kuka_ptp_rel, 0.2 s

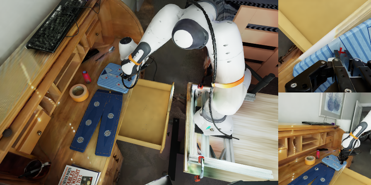R joints -24 31 1 -120 0 152 20, 529 -220 172, -1 1 -100, 68 73 0, 15. Camera 315 458 1109, 11 -52 -85, -98 -20 0

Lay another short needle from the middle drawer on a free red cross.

PTP_REL {A1 -1.01, A2 -3.57, A3 1.88, A4 -4.41, A5 1.20, A6 0.86, A7 -4.26}
